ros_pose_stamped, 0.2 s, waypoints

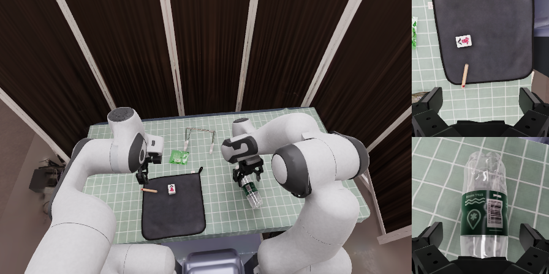R 365 -182 61, -49 -16 -86, -32 95 0, 85. L 319 245 301, -3 -1 -100, -100 0 3, 85. Camera -85 20 1101, 57 0 -82, -2 -100 -2
right_pose: {position: {x: 0.3648, y: -0.1821, z: 0.0613}, orientation: {x: 0.158, y: -0.951, z: 0.043, w: 0.263}}
right_gripper: {position: 0.0849}
left_pose: {position: {x: 0.3194, y: 0.2453, z: 0.3009}, orientation: {x: 0.708, y: -0.706, z: -0.010, w: 0.014}}
left_gripper: {position: 0.0850}

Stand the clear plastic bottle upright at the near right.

right_pose: {position: {x: 0.3668, y: -0.1786, z: 0.0412}, orientation: {x: 0.153, y: -0.953, z: 0.041, w: 0.259}}
